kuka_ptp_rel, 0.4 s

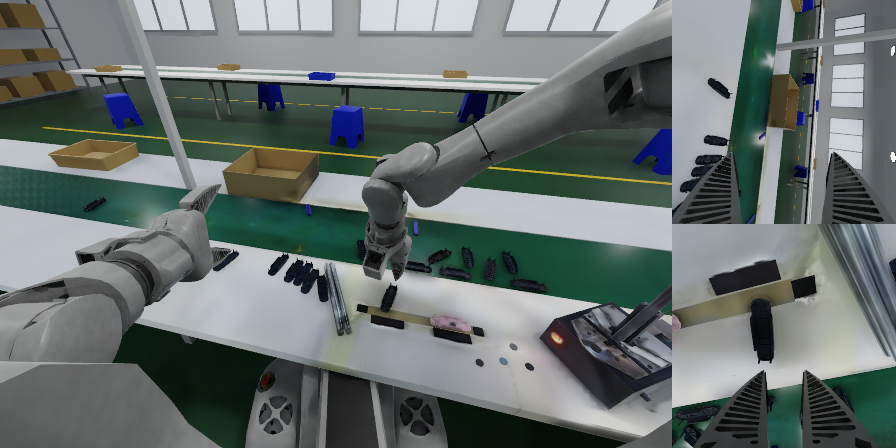R joints 22 -25 -132 -109 -5 -22 57, 277 -106 44, 31 -14 -94, 44 90 0, 46. L joints 127 -10 -8 -168 -97 10 55, 186 251 277, 94 0 -33, 33 3 94, 119. Base. Camera -236 26 577, 81 1 -59, 1 -100 0

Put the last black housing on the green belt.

R: PTP_REL {A1 2.13, A2 -2.12, A3 -1.06, A4 -10.61, A5 -0.57, A6 -6.94, A7 0.40}
R: GRIP(47.4)
